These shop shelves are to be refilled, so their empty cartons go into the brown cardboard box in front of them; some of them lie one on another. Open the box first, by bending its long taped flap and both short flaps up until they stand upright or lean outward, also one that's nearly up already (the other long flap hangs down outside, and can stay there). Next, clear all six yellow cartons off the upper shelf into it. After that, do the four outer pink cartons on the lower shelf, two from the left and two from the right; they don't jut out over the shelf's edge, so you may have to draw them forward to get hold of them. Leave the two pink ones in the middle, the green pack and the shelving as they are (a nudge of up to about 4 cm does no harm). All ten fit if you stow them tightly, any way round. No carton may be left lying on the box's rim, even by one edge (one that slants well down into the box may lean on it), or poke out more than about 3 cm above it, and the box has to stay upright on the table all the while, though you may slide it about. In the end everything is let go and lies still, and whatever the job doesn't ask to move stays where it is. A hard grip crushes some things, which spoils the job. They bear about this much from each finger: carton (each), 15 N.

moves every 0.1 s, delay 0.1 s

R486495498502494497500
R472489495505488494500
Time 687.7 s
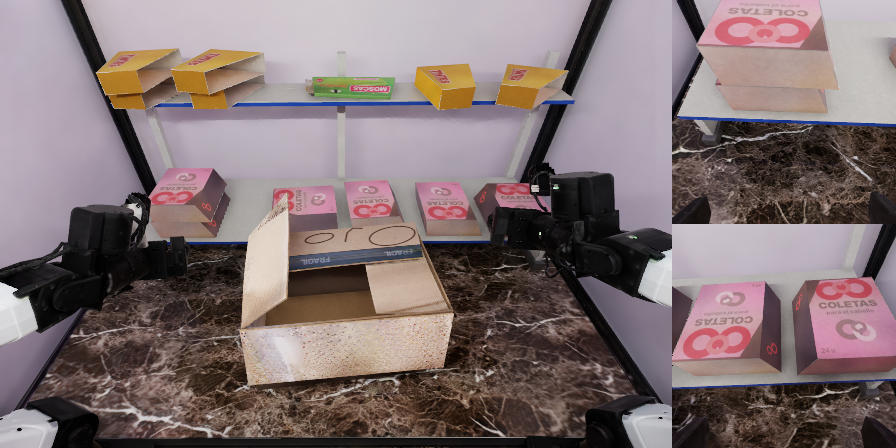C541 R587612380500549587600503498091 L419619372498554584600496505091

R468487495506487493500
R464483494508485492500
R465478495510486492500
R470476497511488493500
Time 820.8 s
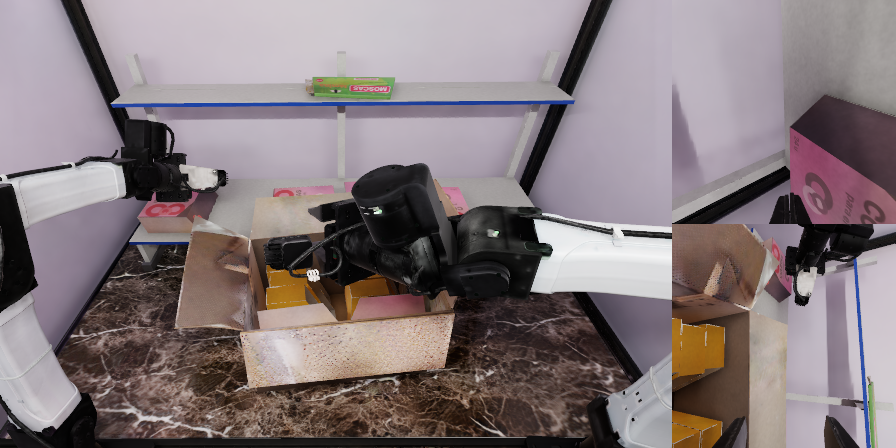C541 R493586346437535569495409541046 L418617425500556583500583444000

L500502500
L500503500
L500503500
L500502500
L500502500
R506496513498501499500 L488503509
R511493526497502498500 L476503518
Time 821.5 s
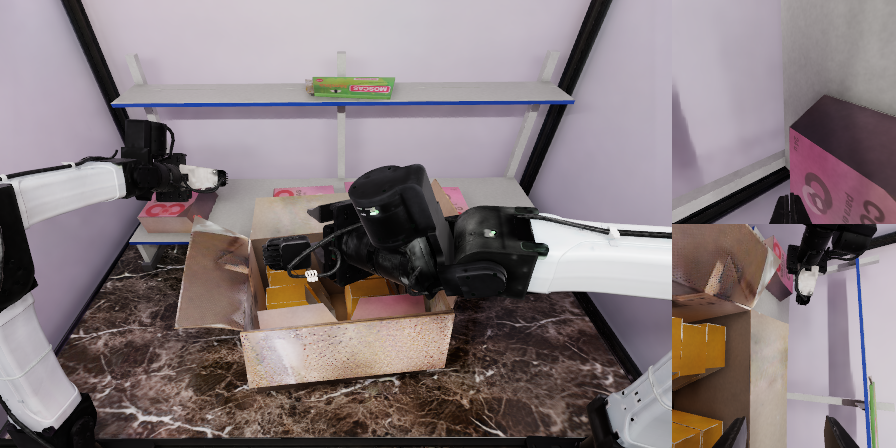C541 R493586346438536569494409542046 L418617425500556583500583444000

R514490536496502498500 L467503527
R512496531496501497500 L471502527
R511501528495499496500 L484504533
R510503526494497494500 L498506538500504501500
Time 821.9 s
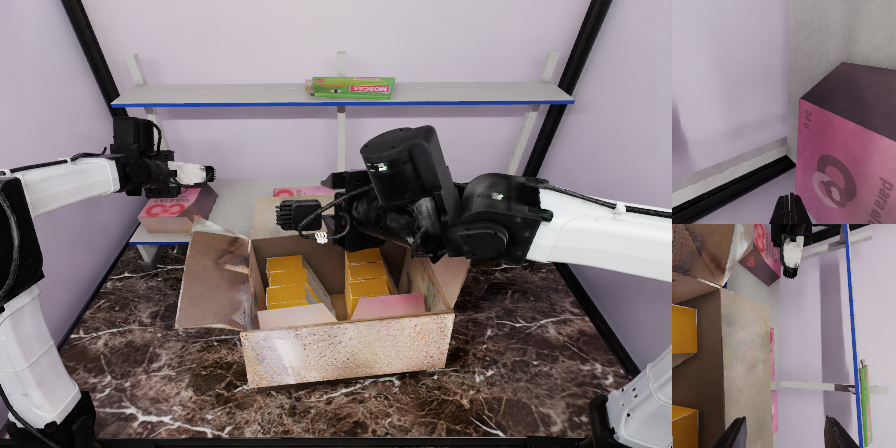C541 R498581357442537573498410543046 L409618430497557582503582443000

R512501533494497494500 L502507548501505501500
R511501527495498495500 L503508537501504501500
R512502526495497495500 L502515531499504501500
R512503525494496494500 L501516528498503501500
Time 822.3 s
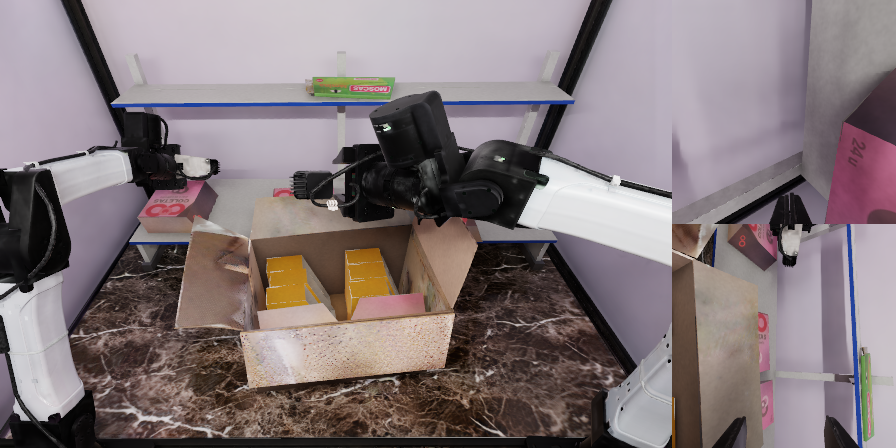C541 R502579367445541573497412548046 L409621442498557582503582443000

R514501532494496494500 L501515535498503501500
R519500538494498495500 L500522527496503501500
R520503537494497494500 L500529515494503501500
R519505534494496494500 L500531505492503501500
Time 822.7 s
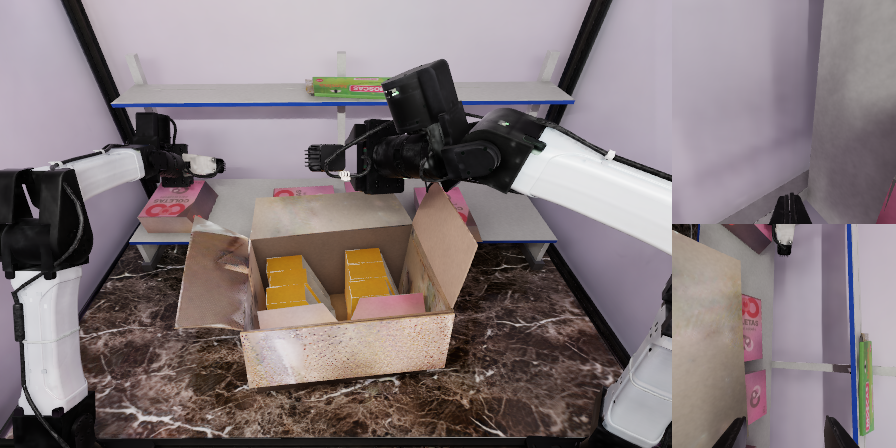C541 R508576378448545572497414551046 L409626450498558581503581442000

R519506533494495494500 L499520497495503501500
R521508533494496494500 L499511491497503501500
R522509532494496495500 L499509484498503501500
R524512530495496495500 L499508477498503501500
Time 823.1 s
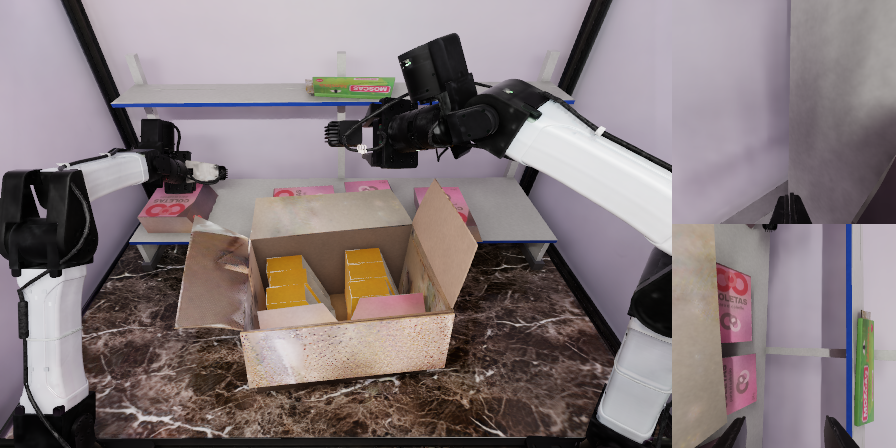C541 R515575391451550572496416555046 L409631449499561579502579439000

R525515529495495495500 L499509471496503502500
R526515528496495495500 L499512470495502502500
R527517527497495495500 L499513471495502502500
R528519525498495495500 L499513470495502501500
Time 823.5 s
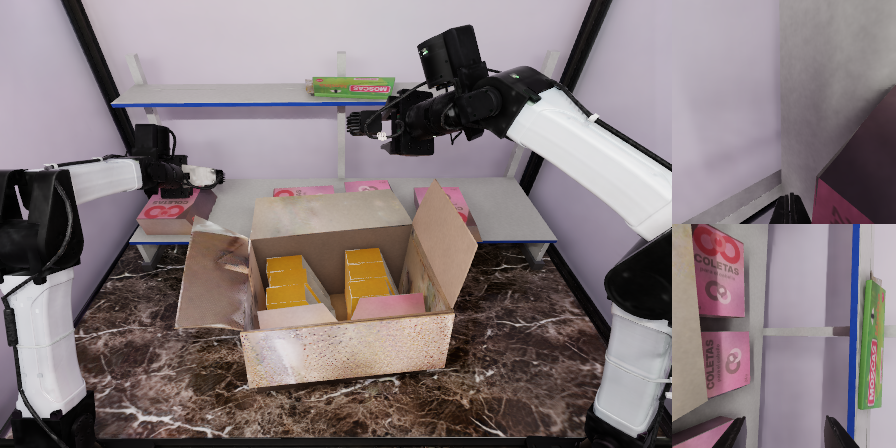C541 R525578402454554571494419558046 L409630443499559581502581441000

R528522524499495494500 L499513469494502501500
R529526522499496494500 L499513469494502501500
R528533522499496494500 L498514469494502502500
R527536522500496494500 L498515469494502502500
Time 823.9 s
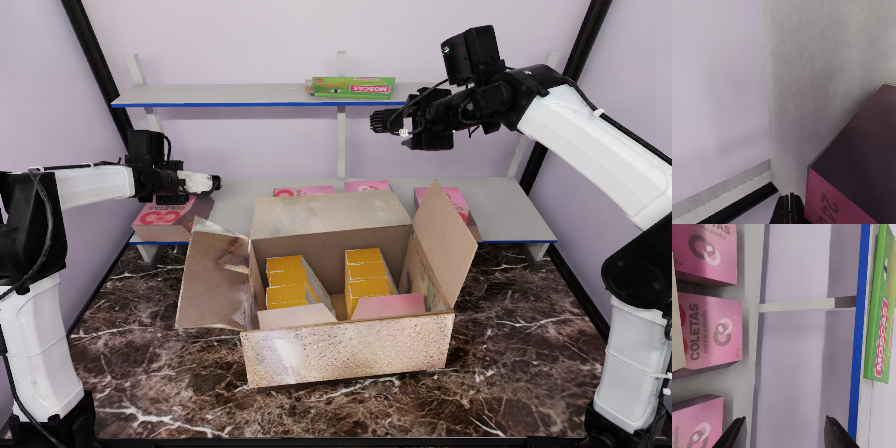C541 R536582410458556571491419559046 L409629436499559581502581441000

R527533521502496495500 L498515469494501502500
R527528520504496496500 L498515469493501502500
R527526518506496496500 L498515469493501501500
R527523516507496496491 L498505473493501501500
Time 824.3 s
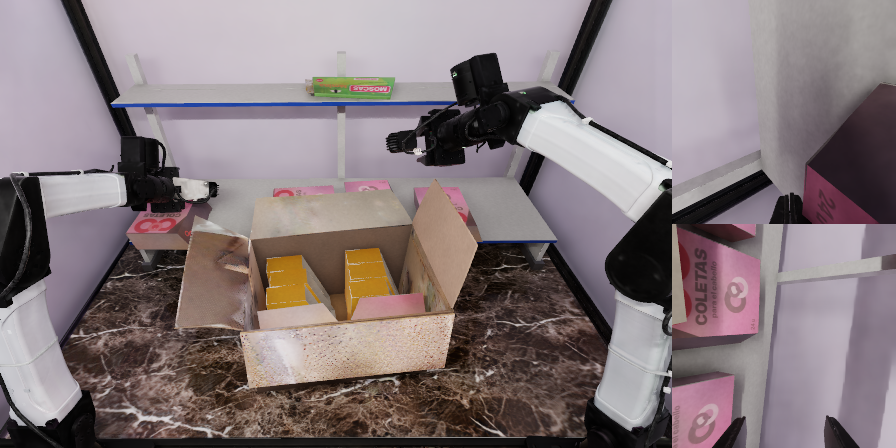C541 R546595417464562570487423562046 L409629429500559581502581441000

R526521513508496496491 L498496477494501501500
R526516511509496497494 L498487481494501501500
R525515509510497497481 L498476483496501501500
R525514509511497497481 L498466485497501501500
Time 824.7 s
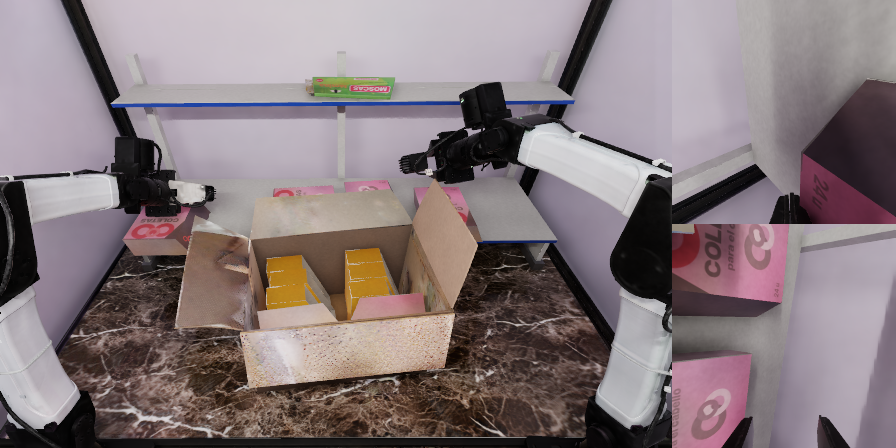C541 R556609421469564570482424562034 L409628424500562578501578438000

R520509507511497498488 L499463489
R520510507511497498481 L497463481504504500518
R522511507511497498481 L495469469507507499518
R516504505510497499492 L495478472506507499514
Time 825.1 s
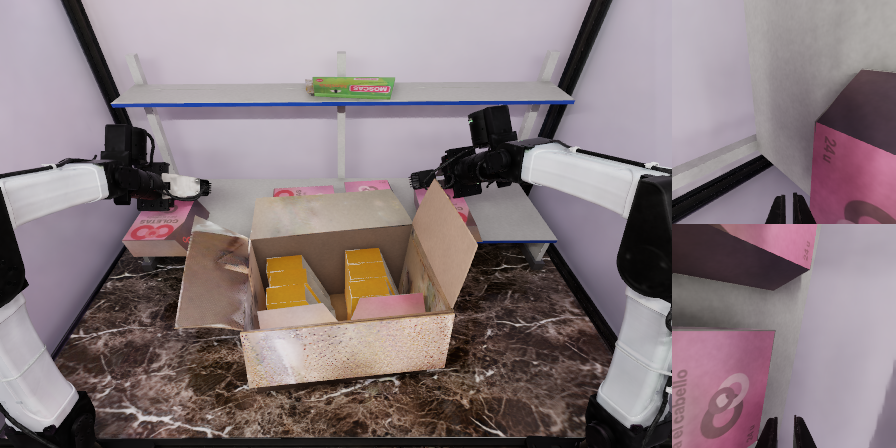C541 R563618424472563572480422560004 L409621419500564577501577436011

R510495503508496500500 L495482469507509499519
R501485501508495501500 L497484471509511498518
R498485499506495501500 L499493475506510499512
R498487497505496501500 L499488473508511499519
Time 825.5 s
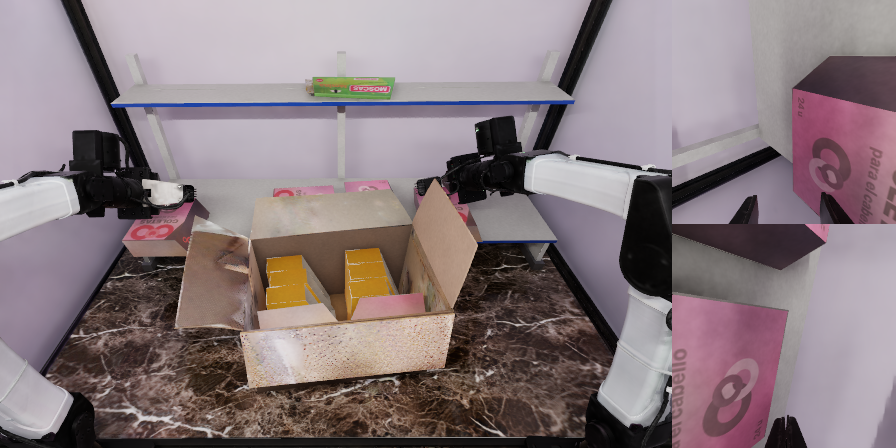C541 R567621426474561575479421557000 L406618407505561579501579439035

R499489496504496501500 L501482473511513499518
R499490496504497501500 L500488465512514498529
R500493497502497501500 L499487462513515498519
R501497499 L501489464516516498529
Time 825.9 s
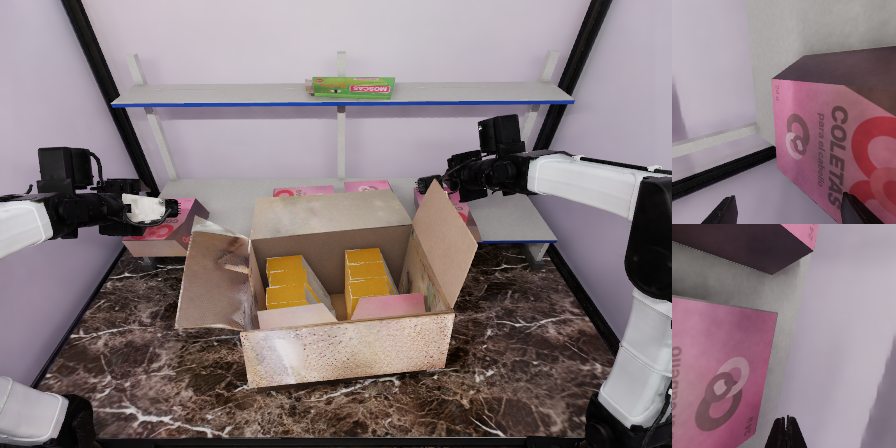C541 R566619425471558576478419554000 L404616398512556582499582443060

R501502500 L502493465517518497518
R501504500 L503507470518521497513
R500504500 L504514476520523497500
R500504500 L505520483521524498500
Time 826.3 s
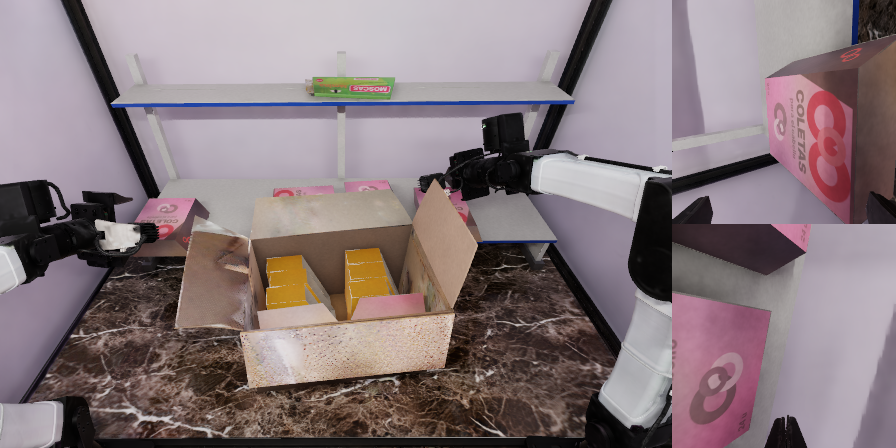C541 R566617425470557576478418552000 L401618384524544587498589455090

R500504500 L507517488522523499500
R500504500 L507510493522522500500
R500504500 L508500498518517502500
R500504500 L507497498516515503500
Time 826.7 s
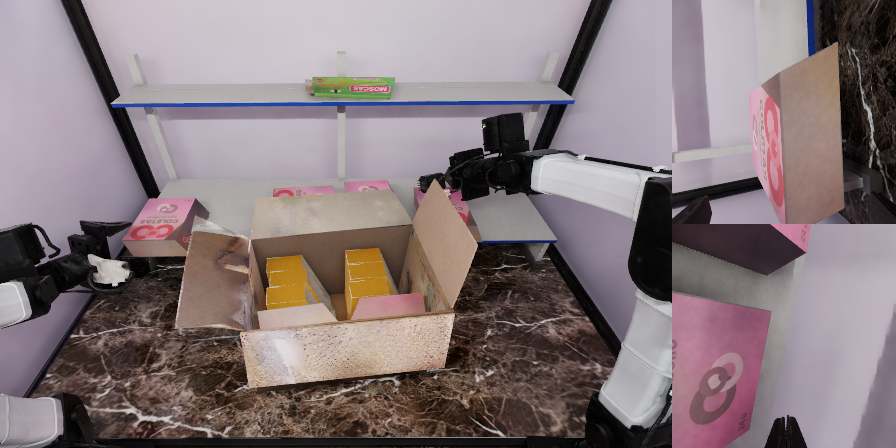C541 R566617425470557576478418552000 L400627378538531587498594467090

R500504500 L506497496514513503500
R500504500 L503504494511511502500
R500503500 L503510493508510501500
R500503500 L503507494508509501500
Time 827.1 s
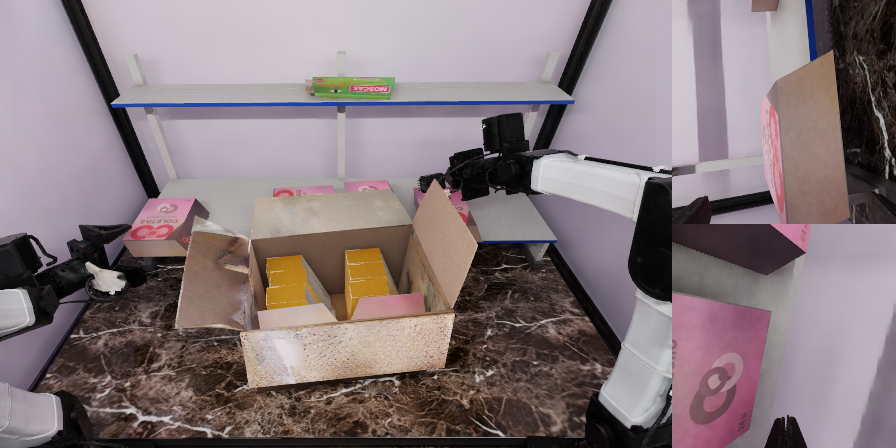C541 R566617425470557576478418552000 L401628378546522586495597478090

R500503500 L503506494508508501500
R500503500 L502507494507508501500
R500503500 L502508494507508501500
R500503500 L502505495505506501500
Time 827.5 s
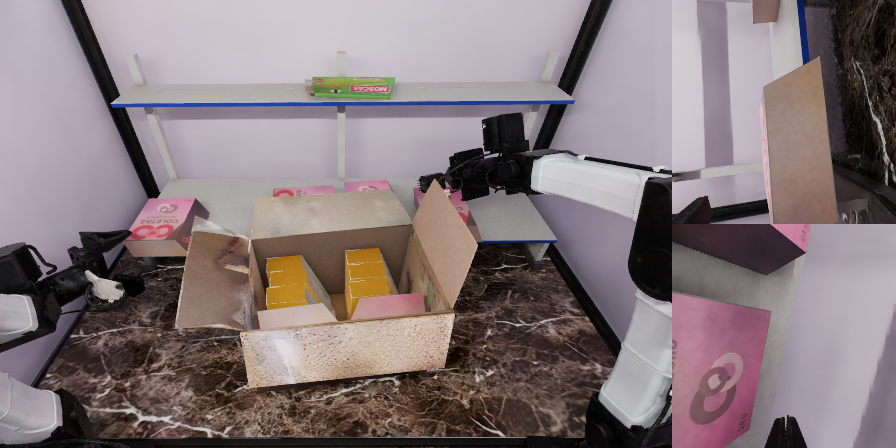C541 R566617425470557576478418552000 L401630376550517585495598483090

R500503500 L503503496504505501500
R500503500 L503501496503504501500
R500502500 L502502497502503501500
L502503497501503501500
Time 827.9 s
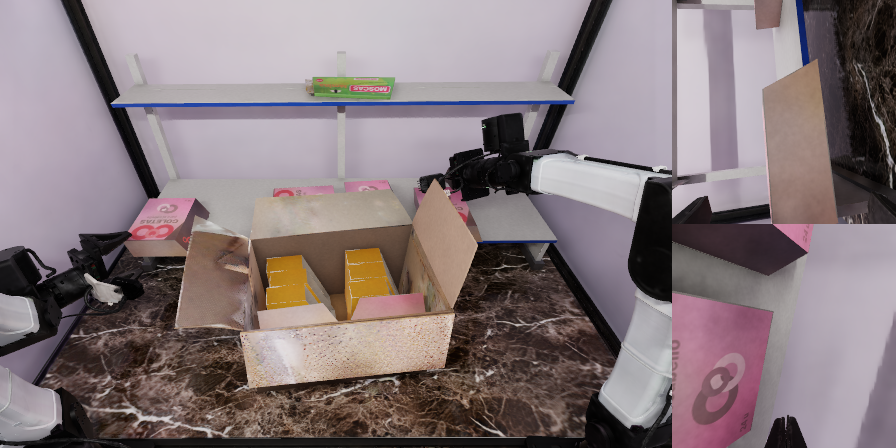C541 R566617425470557576477418553000 L401630376552515584494599487090

L502505497
L501505497
L501505498
L500503499
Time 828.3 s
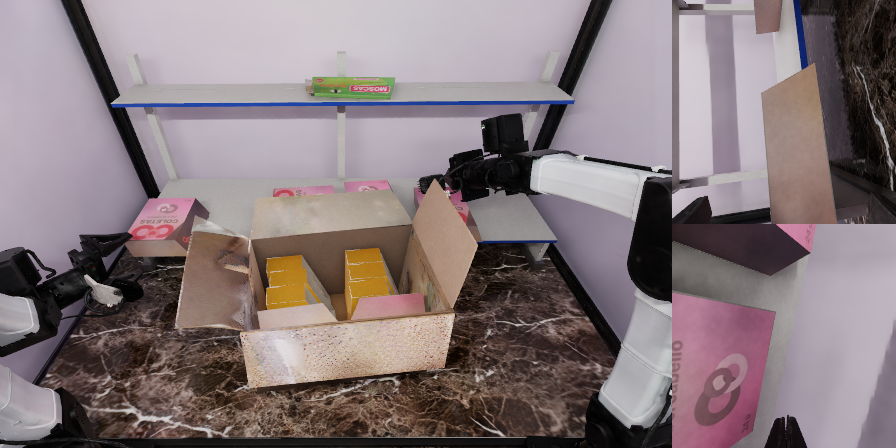C541 R566618425470558576477418553000 L401631375554514583493599487090

L500501499
L500500500
hold
hold
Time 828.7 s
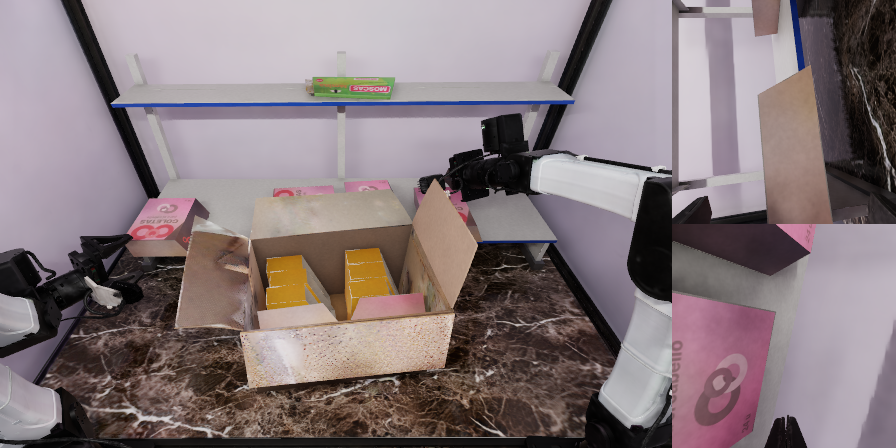C541 R566618425470558576477418553000 L401631375554514583493599488090

hold
R500504514501501500508 L503500505500500499500
R501509529 L505500510501500499500
R501511539 L507500513
R502511544501500500500 L509499518502499498500
R505509543 L509495521503498498500
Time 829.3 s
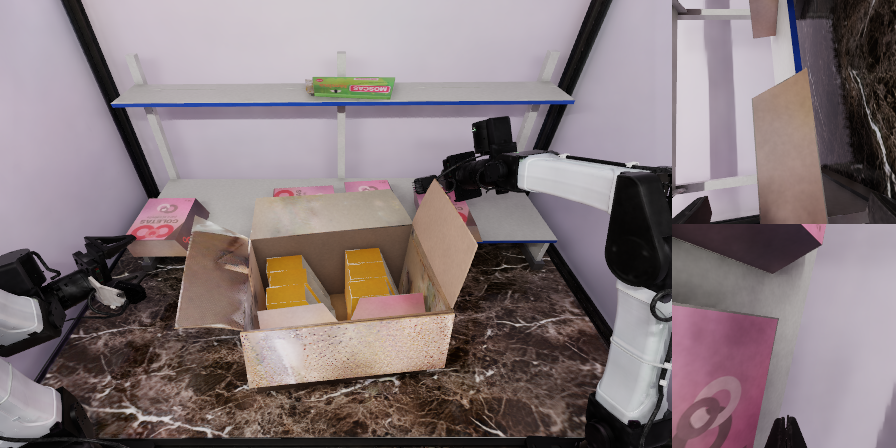C541 R566624432470560575477420555000 L403633376555514582493599488090

R505503534502500500500 L506494520503498498500
R503511522499499498500 L505491523503497498500
R501520512495498497500 L505488526504497498500
R500517499496498497500 L507488530505497498500
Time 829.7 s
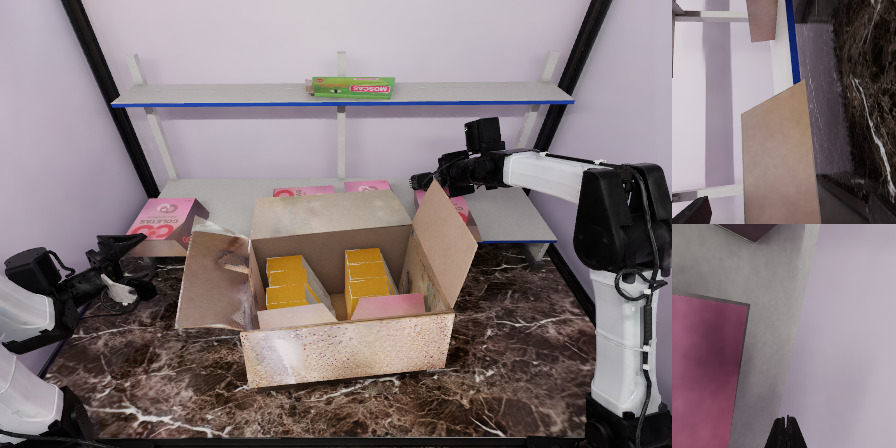C541 R567629442472561574478421557000 L406635380556513582495599488090

R501514488496498498500 L507487532506497498500
R502508477498498498500 L503487526506496499495
R502507468498498498500 L499485519505496499495
R502509460496498498500 L496484514505497500495
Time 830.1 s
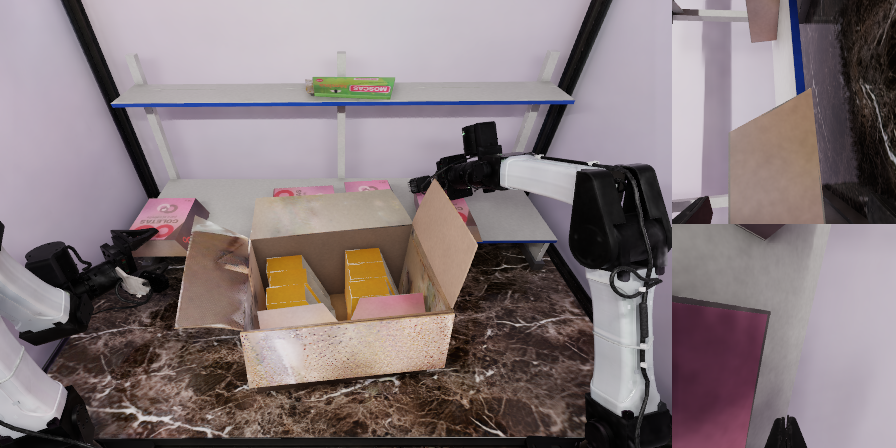C541 R567631442472560575478420556000 L409635385557511582496599489088

R502512458494498498500 L497485512504497500495
R500512459494498498500 L497486511504498500495
R499512458494499498500 L497487511503498500495
R498498462494499498500 L498488509503498500495
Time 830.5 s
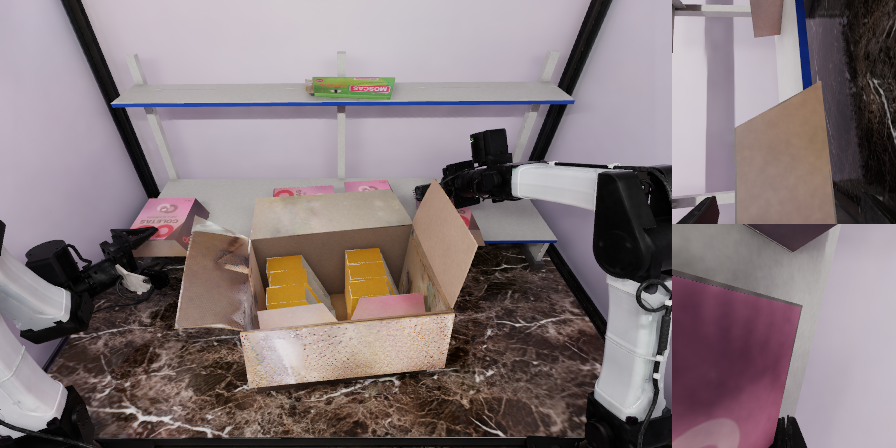C541 R568631433472560575478420555000 L409634387555510583496599490081

R497484467494498498500 L500493505502499500495
R497471472494498498500 L501497502501500500495
R498459475496499499500 L500498500500500500495
R504457469500498501518 L500499500500500500495
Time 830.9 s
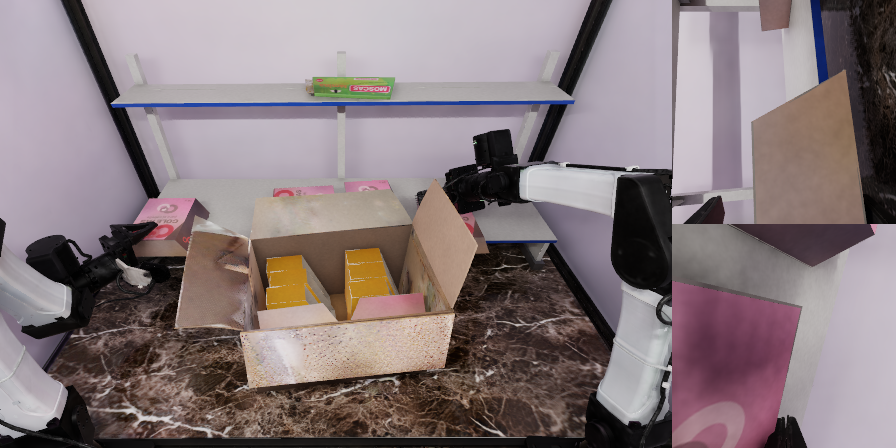C541 R568629425473564572476423560000 L408632388554508583497600492074

R510459462505497503518 L500499500500500500495
R511468465507497503512 L500499500500500500495
R510477461507495504518 L500499500500500500495
R510480464509495504518 L500499500500500500495
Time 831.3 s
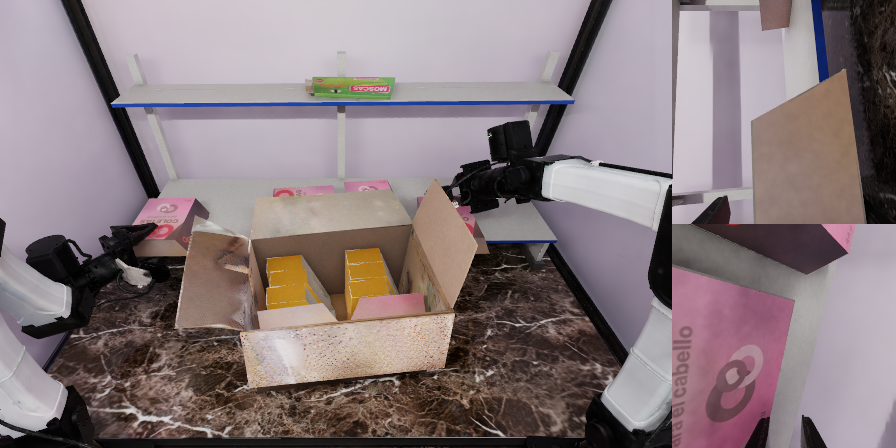C541 R570621415472564572476423559020 L408632389554508584497600492067

R508484471509495504512 L500499500500500500495
R505478469512494504519 L500499500500500500495
R502472469515494505518 L500499500500500500495
R501478474513494504511 L500499500500500500495
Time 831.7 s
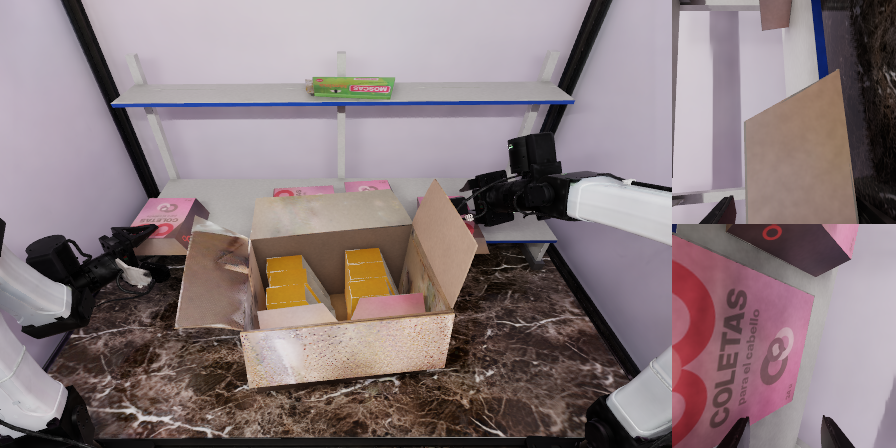C541 R573620404468561573478421557047 L408632389554508584497600492061

R501478471513494505518 L500499500500500500495
R500478471515494506518 L500499500500500500495
R500490462516493507529 L500500500500500500495
R499493458519492508518 L500500500500500500495
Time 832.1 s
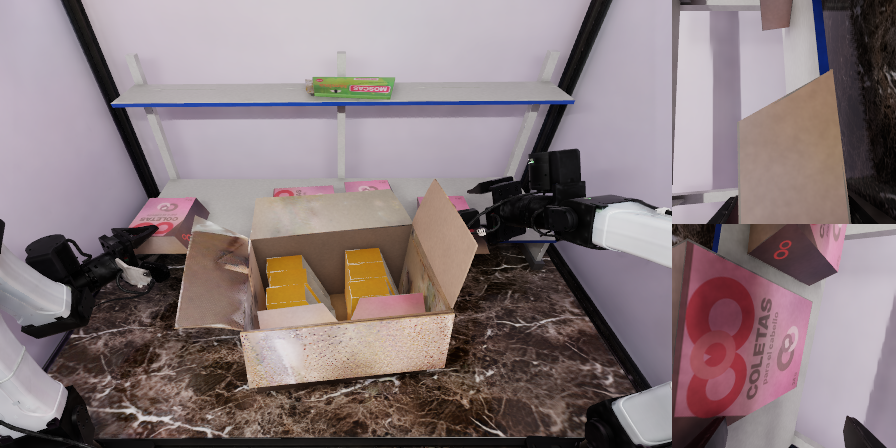C541 R574618394464554576480416550073 L408632389554508584497600492054

R499502467522491509514 L500500500500500500495
R498512477524490509500 L500500500500500500495
R497510488522491508500 L500500500500500500495
R496510491524491508500 L500500500500500500495
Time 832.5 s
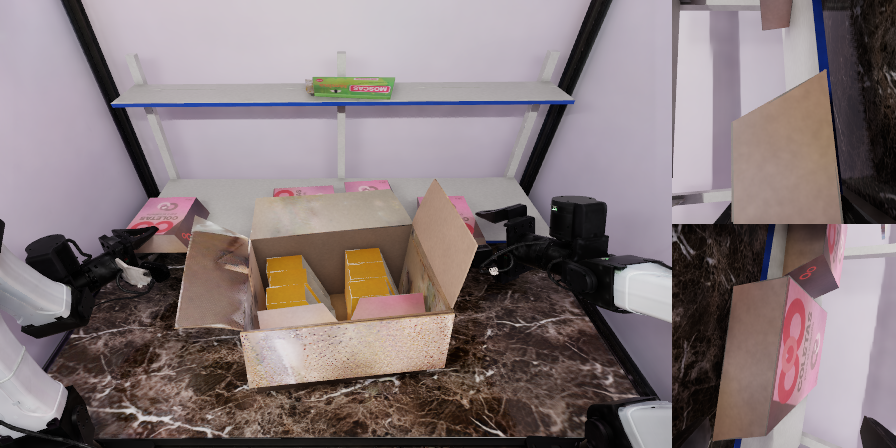C541 R575627382456542580483409539090 L408632389554509584497600492048

R496505492527490508500 L500500500501500500495
R497506491526491508500 L500500500501500500495
R497494494522493506500 L500500500501500500508
R495473500521494504500 L500499500
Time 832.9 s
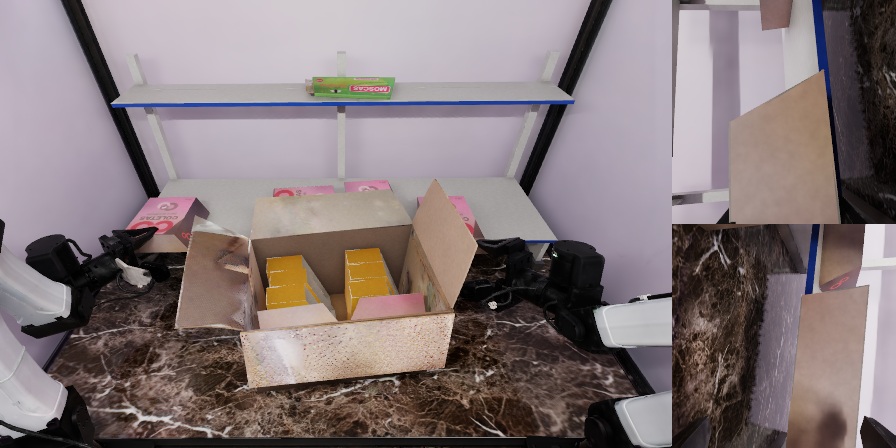C541 R575641378450532580487405530090 L408632389554509584497600492046

R495462503519495503500 L500494497
R497471501514497502500 L500488495
R498480499509498502500 L500482494
R499484499507498501500 L500479492
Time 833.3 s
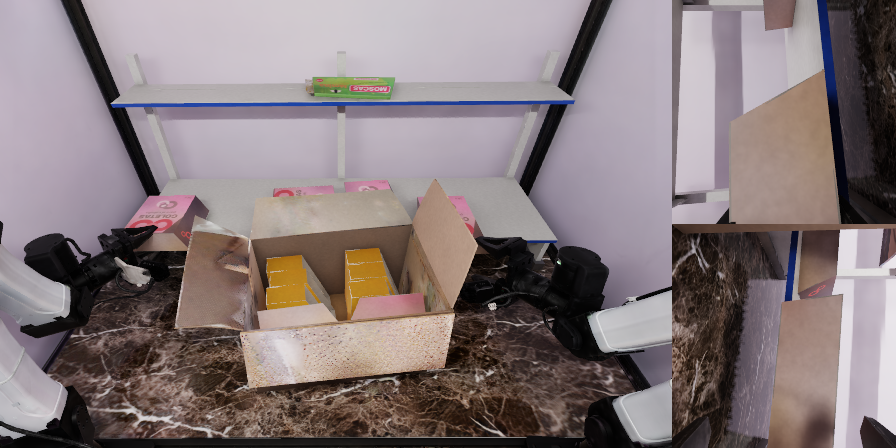C541 R574636379447521582489402518090 L408630388554507584497600493046

R499489498505498501500 L501474492497500499500
R500494498 L502470494494499497500
L503463496493499496500
R500503498 L501474498493499496500
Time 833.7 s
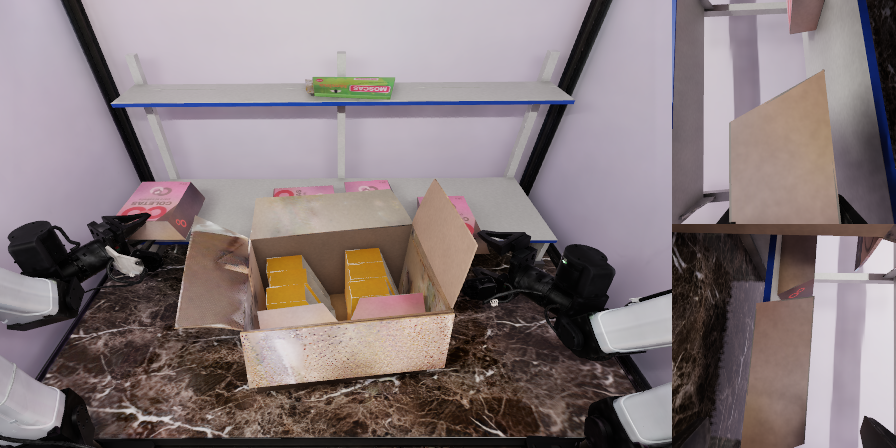C541 R574631379445515582490401511090 L409618386554505584496600497046

R501503499 L504480497490498495500
R501502500 L507484496488498495500
L510475495488498495500
L507477496492498496500
